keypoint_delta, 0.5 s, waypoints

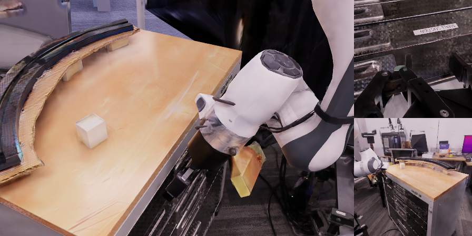R -5 553 453, -49 87 2, -44 -23 -87, 51. Camera 475, 0 63 78, 100 0 0

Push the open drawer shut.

R532445493511508525485489468
